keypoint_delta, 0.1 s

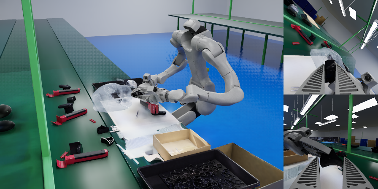R -23 652 1778, -33 -1 -94, -94 -2 33, 74. L -20 637 1748, -73 19 66, 34 -73 59, 29. Camera 803, 0 34 94, 100 0 0

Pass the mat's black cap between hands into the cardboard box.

R500500500475499509526500491 L500500500494516488509484513
